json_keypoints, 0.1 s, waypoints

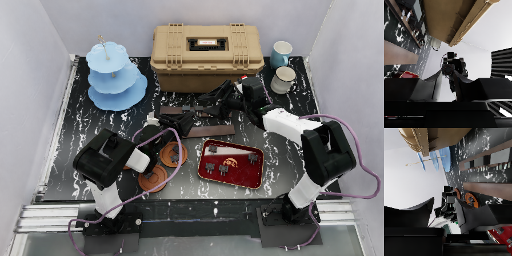R 372 -29 171, 51 77 -38, -26 -29 -92, 58. L 336 30 141, 78 -62 -7, 27 23 93, 30. Camera -164 50 946, 49 -3 -87, -5 -100 0
{"right": {"points": [310.4, -120.8, 216.6, 382.2, -17.5, 206.6, 362.1, -40.1, 134.5]}, "left": {"points": [242.3, 104.2, 149.5, 343.1, 35.9, 164.1, 329.4, 24.2, 117.0]}}

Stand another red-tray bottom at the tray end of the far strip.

{"right": {"points": [299.4, -110.1, 215.6, 367.8, -4.3, 207.3, 349.1, -27.1, 134.5]}, "left": {"points": [242.9, 100.2, 162.3, 337.5, 26.9, 184.1, 329.2, 15.8, 147.1]}}
